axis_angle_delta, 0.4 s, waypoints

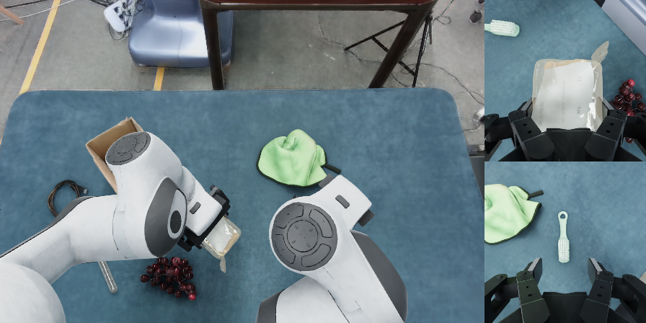R 380 -194 238, 22 -29 -93, -75 -66 3, 56. L 387 31 158, -18 -29 -94, -79 61 -4, 72. Camera 252 -38 876, 39 0 -92, 1 -100 0

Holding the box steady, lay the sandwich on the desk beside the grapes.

right position: -0.5 -0.1 -0.2; rotation: 0.11 -0.88 0.46 2.4; gripper: 5.6
left position: -0.4 -1.3 -9.6; rotation: -0.62 -0.26 -0.74 3.4
